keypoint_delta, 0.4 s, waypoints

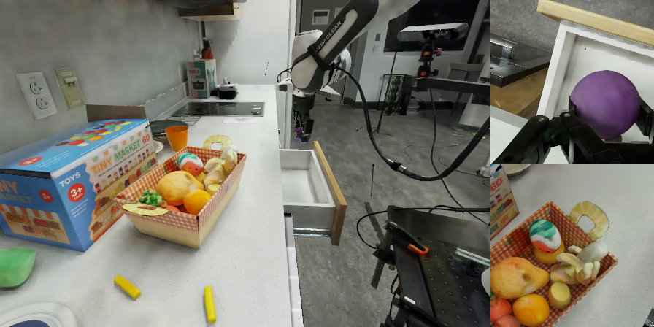R 203 321 848, 8 98 19, 19 17 -97, 58. Camera 546, -1 46 89, 100 2 0

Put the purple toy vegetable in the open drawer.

R494629507505505465491492543
